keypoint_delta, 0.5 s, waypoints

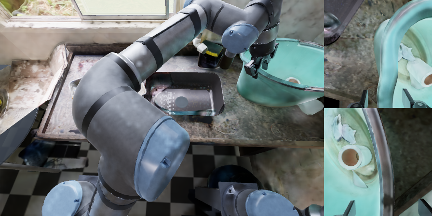R 741 507 473, -14 98 -12, 69 18 70, 87. L 384 505 403, 40 91 -12, 76 -26 59, 52. Camera 743, -2 90 44, 100 3 0

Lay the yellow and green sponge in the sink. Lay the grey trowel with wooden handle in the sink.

R506450506497499497503501503 L481456505503498504496501499
